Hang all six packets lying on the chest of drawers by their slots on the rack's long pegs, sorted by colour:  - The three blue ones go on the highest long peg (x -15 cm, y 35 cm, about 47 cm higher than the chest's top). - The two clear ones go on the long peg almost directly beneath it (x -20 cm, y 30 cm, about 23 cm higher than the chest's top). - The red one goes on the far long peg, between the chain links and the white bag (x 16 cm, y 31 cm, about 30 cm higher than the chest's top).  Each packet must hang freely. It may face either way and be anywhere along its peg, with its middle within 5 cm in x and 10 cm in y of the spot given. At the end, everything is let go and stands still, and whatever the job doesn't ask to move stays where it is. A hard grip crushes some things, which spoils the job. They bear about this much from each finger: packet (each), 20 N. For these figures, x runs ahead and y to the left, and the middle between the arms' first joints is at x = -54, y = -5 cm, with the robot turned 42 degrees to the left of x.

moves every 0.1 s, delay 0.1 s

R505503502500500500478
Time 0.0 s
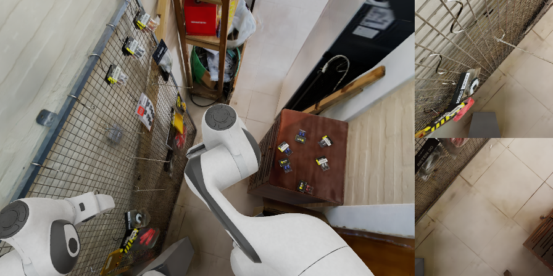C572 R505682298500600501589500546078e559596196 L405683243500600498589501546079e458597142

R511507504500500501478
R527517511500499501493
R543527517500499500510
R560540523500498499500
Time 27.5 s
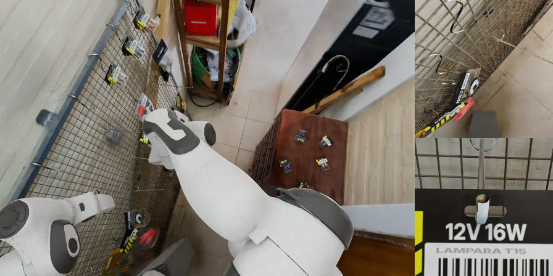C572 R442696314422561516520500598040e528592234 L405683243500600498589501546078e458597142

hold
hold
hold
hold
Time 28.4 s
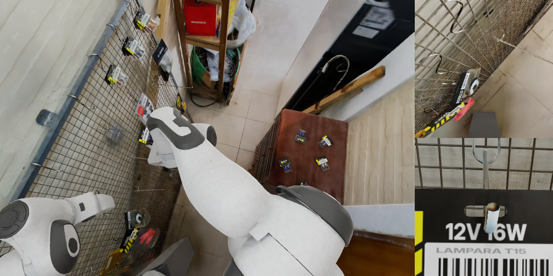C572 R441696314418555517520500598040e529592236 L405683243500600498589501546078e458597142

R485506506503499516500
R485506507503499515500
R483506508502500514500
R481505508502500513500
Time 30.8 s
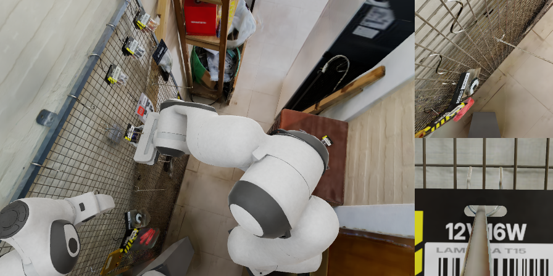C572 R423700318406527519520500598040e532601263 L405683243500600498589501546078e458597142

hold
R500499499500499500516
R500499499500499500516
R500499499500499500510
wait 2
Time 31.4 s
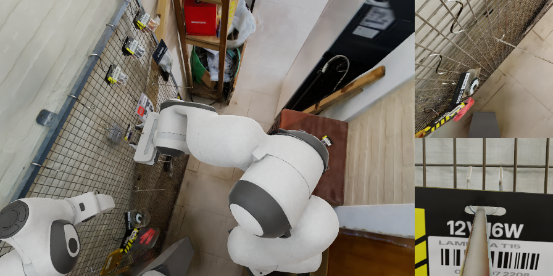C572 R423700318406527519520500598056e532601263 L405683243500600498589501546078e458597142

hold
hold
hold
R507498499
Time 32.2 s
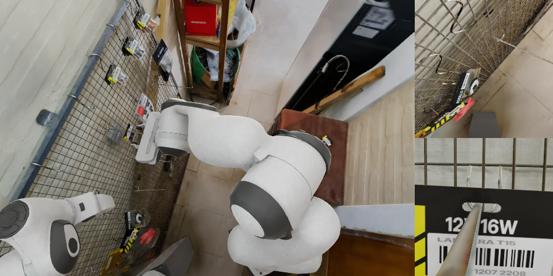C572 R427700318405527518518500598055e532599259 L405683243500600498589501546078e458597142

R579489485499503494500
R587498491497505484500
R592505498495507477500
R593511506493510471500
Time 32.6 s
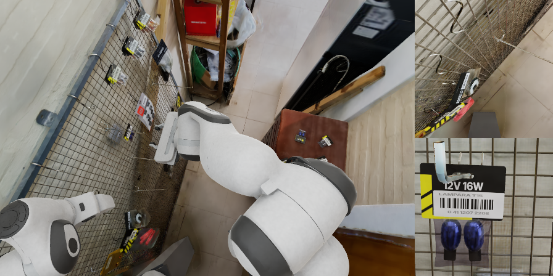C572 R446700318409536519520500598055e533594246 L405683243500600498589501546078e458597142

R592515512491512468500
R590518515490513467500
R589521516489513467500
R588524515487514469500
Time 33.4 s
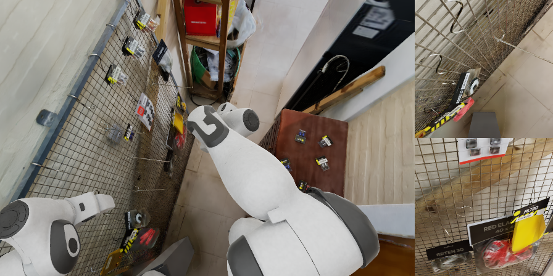C572 R502714330461590520542498591055e534592238 L405683243500600498589501546078e458597142

R583543496486516481500
R582546491487517485500
R580548487488517487500
R577550482489518490500
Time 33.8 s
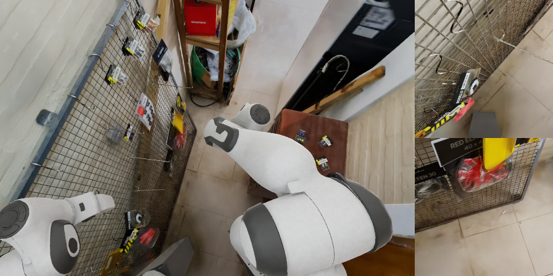C572 R528725330482597513555498584055e542593246 L405683243500600498589501546078e458597142

R575551479491518492500
R572553475492518494500
R570554472493518496500
R567554470495518497500
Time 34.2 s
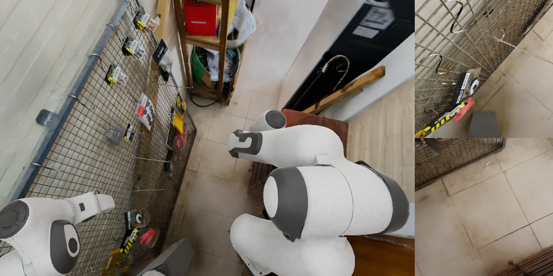C572 R552739325492599508568499574055e553597257 L405683243500600498589501546078e458597142

R564555469496517498500
R563555468496517498500
R563555468496517498500
R565555470496517498500
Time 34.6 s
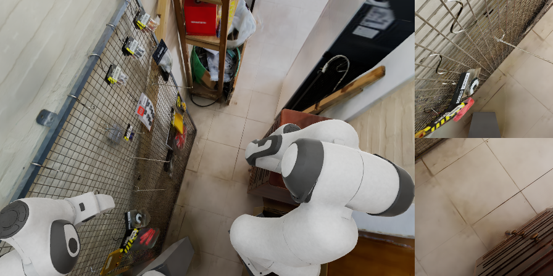C572 R572754316496600506579500562055e564605267 L405683243500600498589501546078e458597142

R568555472496517499500
R570556472496516499500
R572557472496516499500
R565561475496514499500
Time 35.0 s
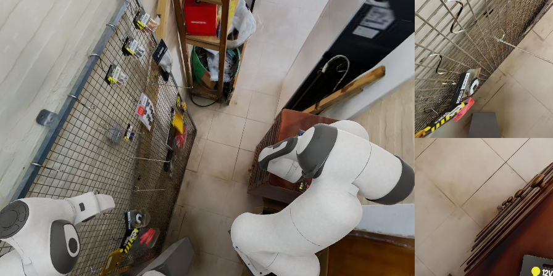C572 R592769308498600503588500547055e577617275 L405683243500600498589501546078e458597142

R558565479497511499500
R541567487498508499500
R527568493498505499500
R515557497
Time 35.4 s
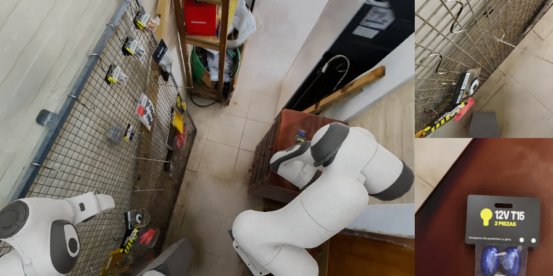C572 R605785303499600501593501537055e588631280 L405683243500600498589501546078e458597142

R508545500
R507528499
R507514499
R506505498
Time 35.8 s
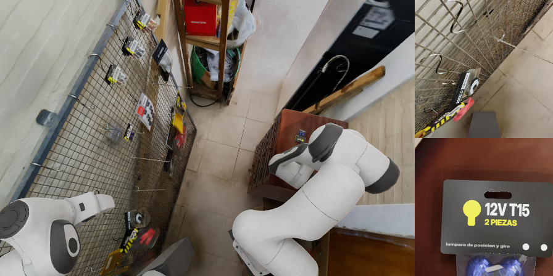C572 R606796304498600500593501537055e592642284 L405683243500600498589501546078e458597142

R506501498
R505500497
R504500496
R504500495
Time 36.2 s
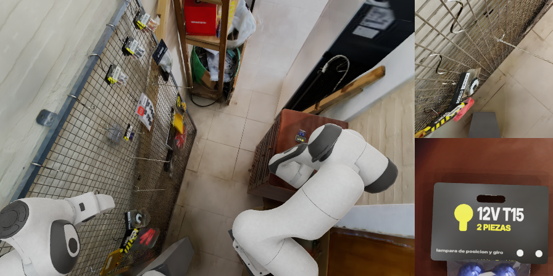C572 R607797305499600501593501537055e592643284 L405683243500600498589501546078e458597142

R503500496
R501500497
hold
hold
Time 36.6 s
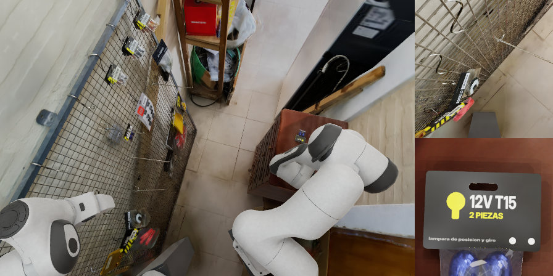C572 R608797304500600500593500536055e592643284 L405683243500600498589501546078e458597142

hold
hold
hold
hold
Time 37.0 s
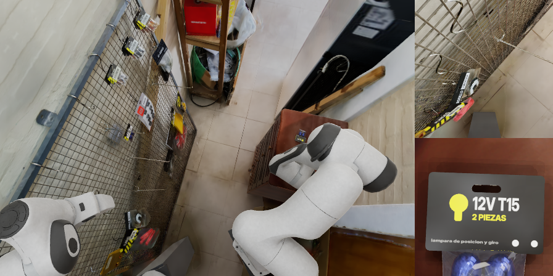C572 R608797304500600500593500537055e592643285 L405683243500600498589501546078e458597142

hold
R498503503500502500500
R497508507
R496512508
R497516509501502500500
R499517508
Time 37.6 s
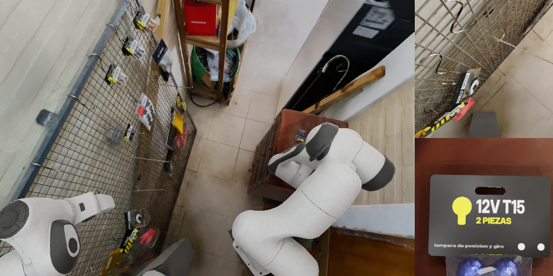C572 R606798304500600499594501535055e591644286 L405683243500600498589501546078e458597142

R501516508
R502514508
R502513508
R501512507
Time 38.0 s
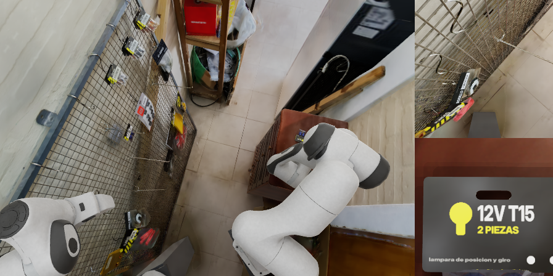C572 R606802304500600499594501534055e591648287 L405683243500600498589501546078e458597142

R501512507
R501509506
R501507506
R501504506
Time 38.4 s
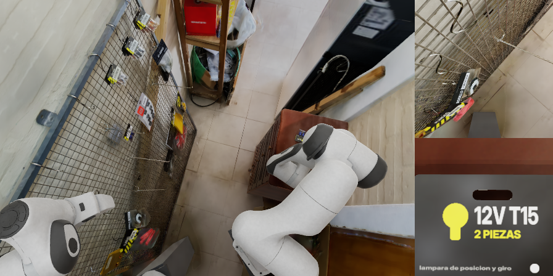C572 R606804304500600499594501534055e592650287 L405683243500600498589501546078e458597142

R501503507
R501502507
R501502506
R500502505501501500495
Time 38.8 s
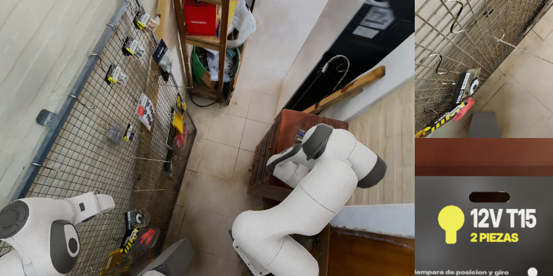C572 R606804305500600499594500534055e592651288 L405683243500600498589501546078e458597142

R499502503501500500495
R499501502500500501495
R500501501500500501495
R500500500500500500495
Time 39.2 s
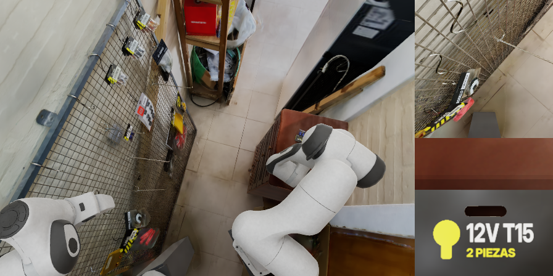C572 R606805306500600500594500534044e592652288 L405683243500600498589501546078e458597142

R501500499500500500496
hold
hold
R500499499500500500508
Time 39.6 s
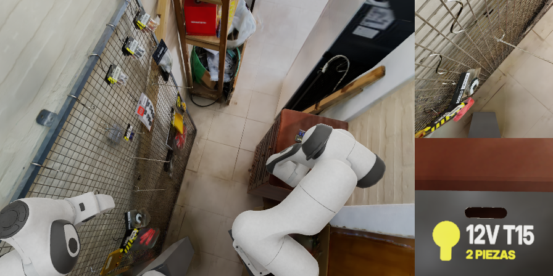C572 R606805306500600500594500534040e592652288 L405683243500600498589501546078e458597142

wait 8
R499493499
R498486500
R493467501
R488448503
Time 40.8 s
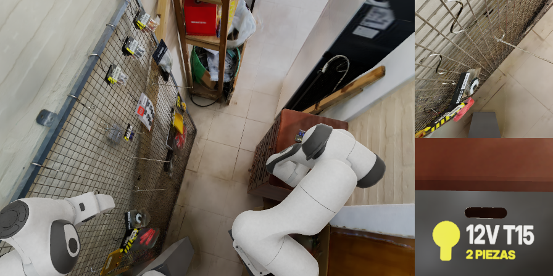C572 R606804306500600500594500534040e591649287 L405683243500600498589501546078e458597142

R474429506500495501500
R461417509500492501500
R445415510500486502500
R434417511500482502500
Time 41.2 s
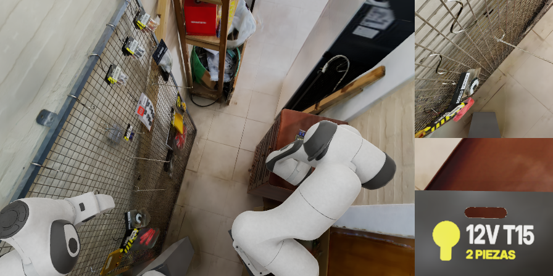C572 R600787310500600503592499539040e585634284 L405683243500600498589501546078e458597142

R428421509500479502500
R427425508500477502500
R429427507500477502500
R431428507500477502500
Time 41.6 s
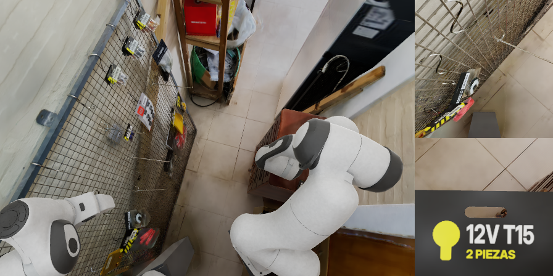C572 R581769316497600506584499554040e573618278 L405683243500600498589501546078e458597142

R434428506500477501500
R435429506500476501500
R437430505501476500500
R441431503501476500500
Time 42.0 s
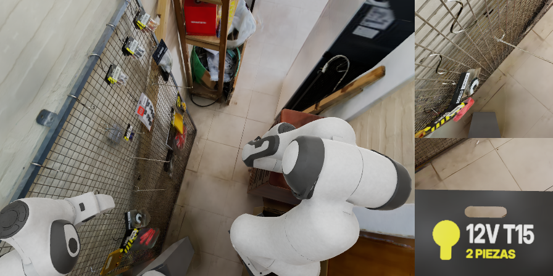C572 R559750321492599507570501571040e560603265 L405683243500600498589501546078e458597142

R443433500501477500500
R442435497501478500500
R440438494501479500500
R438439492501480501500
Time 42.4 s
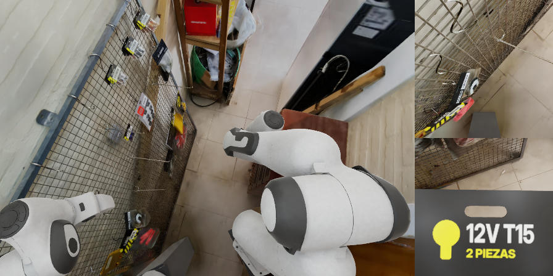C572 R536729324486599507552501585040e544593246 L405683243500600498589501546078e458597142

R434439490502481502500
R430439489503483503500
R427441486503484504500
R426443482503486505500
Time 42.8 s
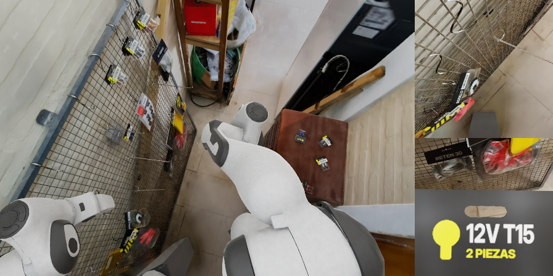C572 R515713322481598507538501592040e530591228 L405683243500600498589501546078e458597142

R426445479503487506500
R427447476503488506500
R426448476503490507500
R425449476502491507500
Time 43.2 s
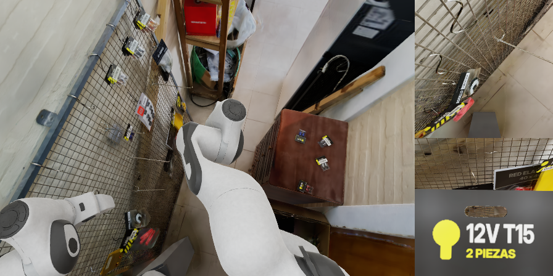C572 R495700318475597507528500596040e525593213 L405683243500600498589501546078e458597142

R425457479501493507500
R425464483500494507500
R429477490499496506500
R431487495499497506500
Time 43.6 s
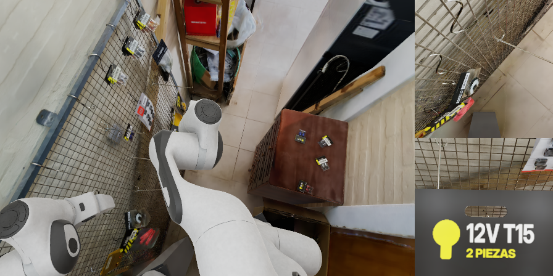C572 R473688312468594509521498598040e526594205 L405683243500600498589501546078e458597142

R444495499498498505500
R456500502498499504500
R472502502498500503500
R484501503
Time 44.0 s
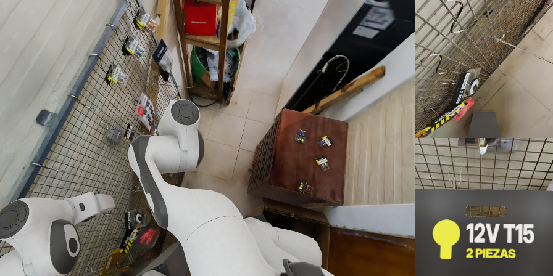C572 R457686311464593508519499598040e525593209 L405683243500600498589501546078e458597142

R491500502
R494499501
R495499500
R495498500
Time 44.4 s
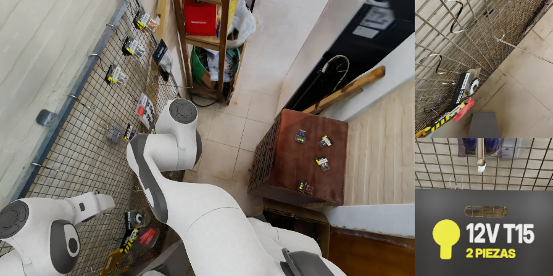C572 R456686312463592508520500598040e526593212 L405683243500600498589501546078e458597142

R496499500
R497500499
R498500499
hold
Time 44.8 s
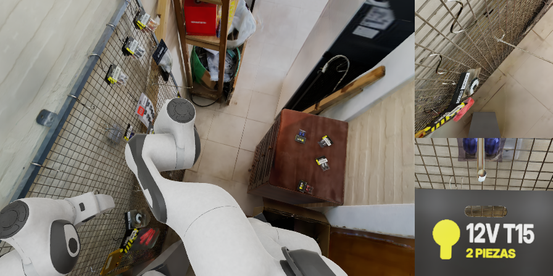C572 R455686312463593508519500598040e526593212 L405683243500600498589501546078e458597142

hold
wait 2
R499500500
R497499500
R495499500
